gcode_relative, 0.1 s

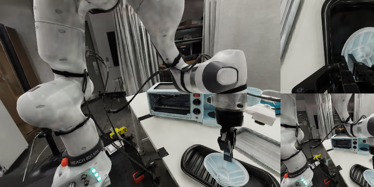R 415 -278 54, -20 -18 -96, -94 -22 24, 11. Camera 62 -427 426, 40 86 -32, 87 -46 -16

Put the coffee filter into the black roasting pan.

G91 G1 X-0.1 Y0.5 Z0.2 A0.0 B0.0 C0.0 S0.0
